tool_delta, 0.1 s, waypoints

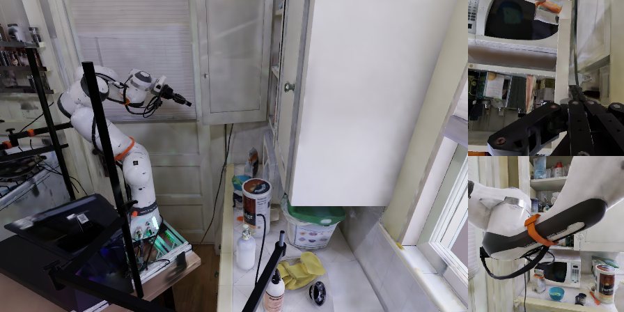R -258 425 1482, 87 49 5, -10 8 99, 0. Camera 892, 0 46 89, 100 0 0

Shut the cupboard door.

R460542563500501504500
